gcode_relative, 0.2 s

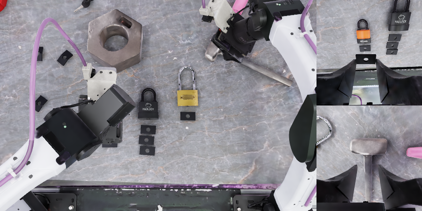R 426 -199 50, 11 40 -91, 90 -43 -8, 48. L 200 118 126, 31 -1 -95, -4 -100 -1, 41. Camera 142 -6 851, 15 0 -99, 1 -100 0

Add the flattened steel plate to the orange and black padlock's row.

T1 G91 G1 X0.0 Y0.0 Z0.0 A0.0 B0.0 C0.0 S47.7
T2 G91 G1 X-25.9 Y1.2 Z-10.1 A0.2 B-0.1 C0.1 S31.0
